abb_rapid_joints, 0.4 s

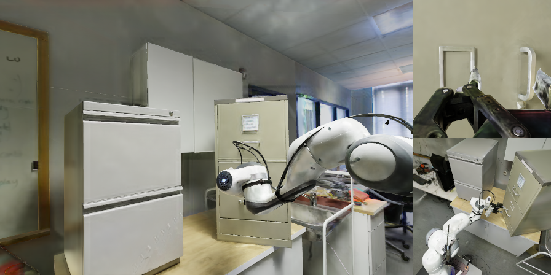R joints -21 15 17 -101 -88 121 13, 717 -239 298, 40 -86 -32, -21 25 -94, 66. Camera 36 510 545, 82 -58 2, -58 -82 -2
MoveAbsJ [-20.5,14.6,17.4,-100.8,-88.4,121.1,12.7], vmax, fine, tool0;
g_MoveTo 66.5;

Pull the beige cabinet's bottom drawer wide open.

MoveAbsJ [-20.1,19.6,16.6,-99.6,-91.9,120.6,16.6], vmax, fine, tool0;
